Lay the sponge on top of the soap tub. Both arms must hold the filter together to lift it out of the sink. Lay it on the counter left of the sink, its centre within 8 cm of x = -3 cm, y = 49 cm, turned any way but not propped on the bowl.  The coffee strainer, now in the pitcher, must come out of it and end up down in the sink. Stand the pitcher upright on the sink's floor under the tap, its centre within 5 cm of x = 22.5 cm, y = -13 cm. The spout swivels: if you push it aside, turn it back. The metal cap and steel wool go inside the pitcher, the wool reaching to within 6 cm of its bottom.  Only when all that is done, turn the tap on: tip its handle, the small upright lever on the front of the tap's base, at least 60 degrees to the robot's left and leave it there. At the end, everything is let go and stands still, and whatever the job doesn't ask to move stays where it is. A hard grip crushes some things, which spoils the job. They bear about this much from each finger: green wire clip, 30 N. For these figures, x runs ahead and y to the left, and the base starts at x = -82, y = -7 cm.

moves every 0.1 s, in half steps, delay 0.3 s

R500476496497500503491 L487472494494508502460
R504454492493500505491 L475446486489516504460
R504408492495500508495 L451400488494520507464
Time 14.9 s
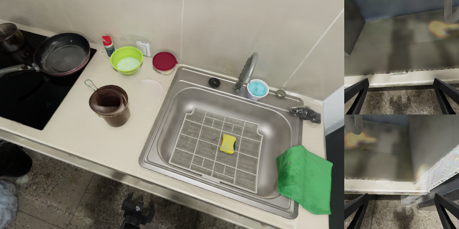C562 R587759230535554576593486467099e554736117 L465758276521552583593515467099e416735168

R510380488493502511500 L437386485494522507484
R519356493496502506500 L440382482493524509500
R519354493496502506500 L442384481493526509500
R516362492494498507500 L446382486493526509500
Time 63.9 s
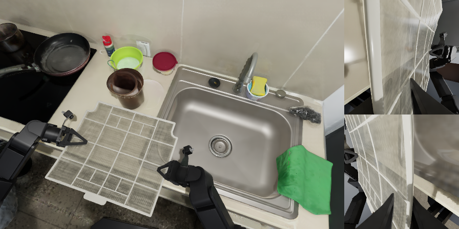C562 R484696294424559526557581484022e557690219 L411694320588547488545412486027e324689264

R449502520 L428516516500496510490
R446502525 L422520519498498509490
R451500522 L430518516498496509490
R447498522 L426512516498494511490
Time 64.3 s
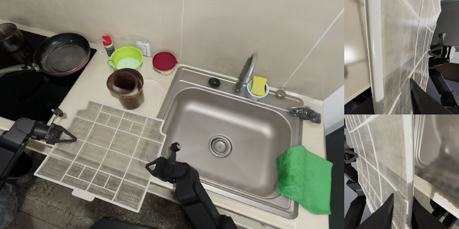C562 R474697297423559526557581484022e550694228 L401695323588545488544411486026e320685262

R444500527 L418512520500496508490
R450498524 L428512518500496508490
R448498526 L426510518500494508490e474460491
R445502529 L418510520500496508490e474456493
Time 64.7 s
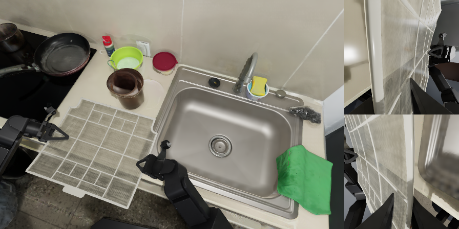C562 R464698300424559526557581483022e544696235 L391697327588545488544411487026e317683260

R450500526 L426510516498496511490
R463514528 L437520521498494511490
R473522530e467510521 L447532522500496508490
R471526530e463512521 L446536525498496509490
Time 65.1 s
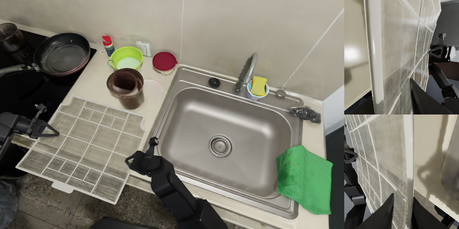C562 R453699304423559526556581484022e536699242 L380697330588546488544411487026e315679260

R481520520 L458528514496496509490
R491522518 L465528507496496511490
R495522517 L469528508498496509490
R497524517 L471530508498496509490
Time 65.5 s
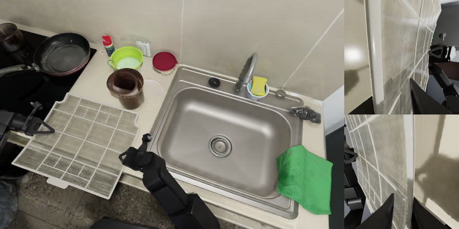C562 R448702308424559526557581484022e531701245 L375701334588545488544411487026e316676262

R501522516 L475528507498496509490
R503520516 L477526507498496509490
R503518516 L479526508498496509490
R503518514 L477526507498498509490
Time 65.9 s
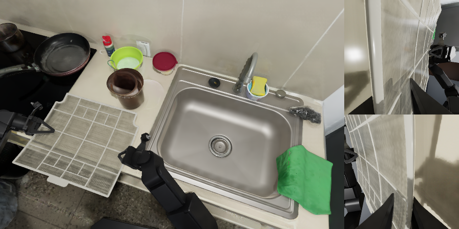C562 R446706310423559526557581485022e529702245 L373704336588546489544411487026e316675264

R503520516 L479526508498498509490
R504514511 L478522504498496509490
R503510507 L478518500498496509490
R503506507 L479514498498496509490
